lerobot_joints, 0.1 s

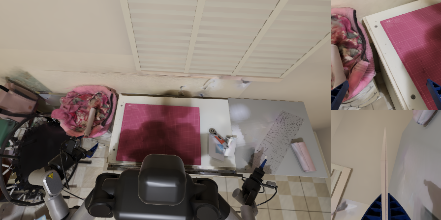R joints 42 -52 0 -85 -79 -51 -28, 200 -688 93, 79 -61 0, -21 -27 -94, 4. L joints 34 38 71 -130 -75 -82 -55, 244 416 229, 75 -31 -59, -38 -93 1, 102. Camera 54 -29 1178, 40 1 -92, 5 -100 1
{"right_j1.pos": 42.0, "right_j2.pos": -51.8, "right_j3.pos": 0.4, "right_j4.pos": -84.5, "right_j5.pos": -79.2, "right_j6.pos": -50.5, "right_j7.pos": -28.1, "right_grip.pos": 4, "left_j1.pos": 34.3, "left_j2.pos": 38.3, "left_j3.pos": 71.1, "left_j4.pos": -129.7, "left_j5.pos": -75.0, "left_j6.pos": -81.5, "left_j7.pos": -55.1, "left_grip.pos": 100}

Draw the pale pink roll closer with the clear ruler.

{"right_j1.pos": 31.8, "right_j2.pos": -52.8, "right_j3.pos": -2.1, "right_j4.pos": -75.1, "right_j5.pos": -92.2, "right_j6.pos": -46.0, "right_j7.pos": -35.3, "right_grip.pos": 0, "left_j1.pos": 34.3, "left_j2.pos": 38.3, "left_j3.pos": 71.1, "left_j4.pos": -129.7, "left_j5.pos": -75.0, "left_j6.pos": -81.5, "left_j7.pos": -55.1, "left_grip.pos": 100}
